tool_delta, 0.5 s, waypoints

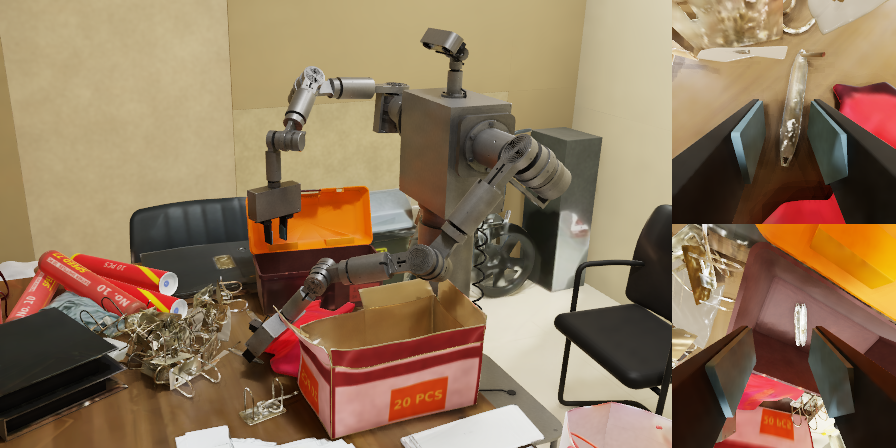R -171 730 1896, 0 100 -1, 77 0 64, 41. L -205 909 1563, -56 78 28, 45 0 90, 33. Camera 934, 0 34 94, 100 0 0

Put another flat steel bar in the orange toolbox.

R500500500500500500499 L498503501500500500501
